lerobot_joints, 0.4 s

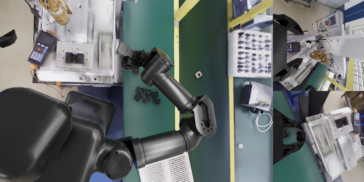R joints 93 -119 -82 -123 -41 49 41, 392 -154 53, 2 38 -93, 100 -4 0, 46. L joints 20 36 67 -150 133 87 55, 311 332 239, 82 -13 -56, -16 -99 1, 94. Camera 193 -141 850, 7 -17 -98, 33 -93 18
{"right_j1.pos": 92.8, "right_j2.pos": -119.1, "right_j3.pos": -82.4, "right_j4.pos": -122.8, "right_j5.pos": -41.4, "right_j6.pos": 49.1, "right_j7.pos": 41.2, "right_grip.pos": 48, "left_j1.pos": 19.5, "left_j2.pos": 36.2, "left_j3.pos": 67.0, "left_j4.pos": -149.7, "left_j5.pos": 133.0, "left_j6.pos": 87.2, "left_j7.pos": 54.6, "left_grip.pos": 100}

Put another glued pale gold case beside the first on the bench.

{"right_j1.pos": 89.9, "right_j2.pos": -108.5, "right_j3.pos": -73.7, "right_j4.pos": -108.0, "right_j5.pos": -19.8, "right_j6.pos": 11.1, "right_j7.pos": 64.7, "right_grip.pos": 0, "left_j1.pos": 19.5, "left_j2.pos": 36.2, "left_j3.pos": 67.0, "left_j4.pos": -149.7, "left_j5.pos": 133.0, "left_j6.pos": 87.2, "left_j7.pos": 54.6, "left_grip.pos": 100}
